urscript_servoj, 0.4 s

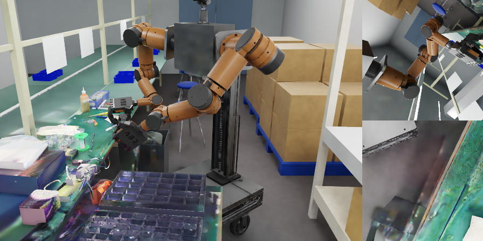R joints 82 -90 24 60 -74 -111 -59, 372 -464 10, 5 -5 -100, -46 88 -7, 23, tips -97 -81 142, -88 -104 144, -61 -116 141, -38 -91 41, -19 -109 34. L joints -130 -93 -44 42 -32 -19 72, 509 -123 145, -43 -84 34, -2 -37 -93, 32, tips -98 78 145, -92 110 148, -67 126 146, -37 91 42, -18 109 35. Torso joints 625. Base. Camera 1279 1384 766, -58 -74 -34, -79 62 0
servoj([1.4339, -1.5635, 0.4261, 1.0472, -1.2990, -1.9344, -1.0344]) # right
rq_move(216) # right
set_thumb([-0.097, -0.081, 0.142]) # right
set_index([-0.088, -0.104, 0.144]) # right
set_middle([-0.061, -0.116, 0.141]) # right
set_ring([-0.038, -0.091, 0.041]) # right
set_little([-0.019, -0.109, 0.034]) # right
servoj([-2.2736, -1.6226, -0.7711, 0.7396, -0.5657, -0.3385, 1.2581]) # left
rq_move(200) # left
set_thumb([-0.098, 0.078, 0.145]) # left
set_index([-0.092, 0.110, 0.148]) # left
set_middle([-0.067, 0.126, 0.146]) # left
set_ring([-0.037, 0.091, 0.042]) # left
set_little([-0.018, 0.109, 0.035]) # left
set_torso([0.625])
set_base([0.000, 0.000, 0.0000])

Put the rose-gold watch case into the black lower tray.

servoj([1.4252, -1.5519, 0.4227, 1.1150, -1.3260, -1.9587, -1.0903]) # right
rq_move(188) # right
set_thumb([-0.097, -0.078, 0.145]) # right
set_index([-0.098, -0.117, 0.150]) # right
set_middle([-0.072, -0.132, 0.147]) # right
set_ring([-0.038, -0.091, 0.042]) # right
rq_move(202) # left
set_little([-0.019, 0.109, 0.034]) # left
set_base([0.000, 0.000, 0.0001])
